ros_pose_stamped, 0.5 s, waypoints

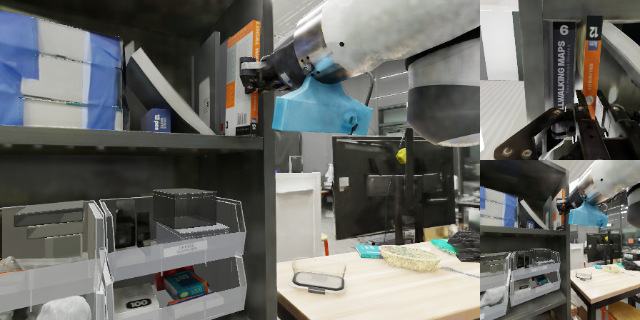R 450 231 585, 97 -24 -2, 24 97 1, 15. Camera 91 557 449, 78 -63 2, -63 -78 -1
pose: {position: {x: 0.4503, y: 0.2306, z: 0.5853}, orientation: {x: 0.090, y: 0.707, z: -0.079, w: 0.697}}
gripper: {position: 0.0153}

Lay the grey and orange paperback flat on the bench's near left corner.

pose: {position: {x: 0.4378, y: 0.2251, z: 0.5964}, orientation: {x: 0.090, y: 0.703, z: -0.088, w: 0.700}}
gripper: {position: 0.0001}
